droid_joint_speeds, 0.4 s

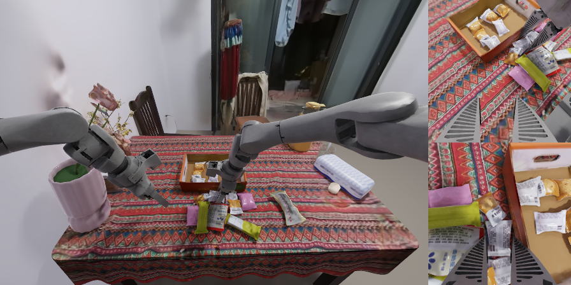R joints 37 -22 -116 -83 62 -44 18, 561 -4 25, 17 23 -96, 98 -17 14, 51. L joints -27 80 86 -125 -94 63 12, 466 225 130, 27 -23 -94, -65 -76 0, 70. Base. Camera 49 23 677, 82 -1 -57, 0 -100 0

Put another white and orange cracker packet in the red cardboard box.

[-0.02, 0.03, -0.01, 0.11, -0.04, 0.07, 0.14, 0.58, 0.00, 0.00, 0.00, 0.00, 0.00, 0.00, 0.00, 0.41, 0.000, 0.000, 0.000]
